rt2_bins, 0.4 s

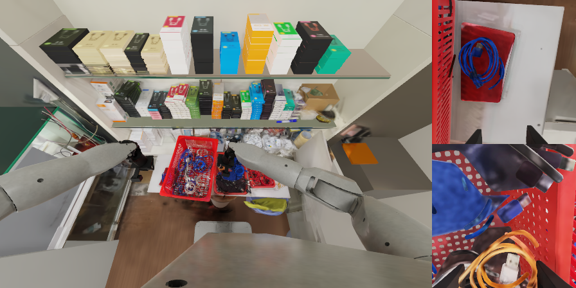R 485 29 94, -9 25 -96, 9 97 24, 48. L 426 441 193, -6 -7 -100, -4 100 -7, 31. Base. Head 0 60. Camera 157 61 934, 51 1 -86, 2 -100 0

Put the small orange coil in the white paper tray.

0 128 126 128 127 128 128 128 128 128 128 128 128 128 167 128 128 128 128 128
